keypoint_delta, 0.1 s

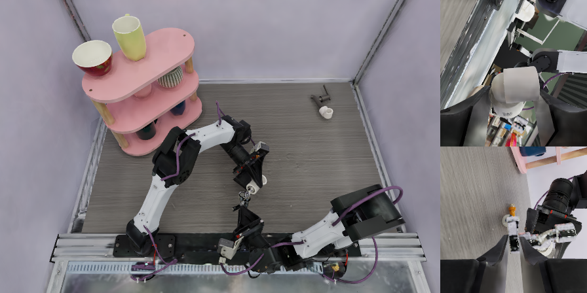R 49 871 281, -59 17 79, 16 -93 32, 13. L 100 856 364, 65 32 -69, 47 -88 3, 49. Camera 991, -2 86 52, 100 2 0

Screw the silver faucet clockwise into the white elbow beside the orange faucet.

R496495496498483502495507494 L503498498479538497520460500
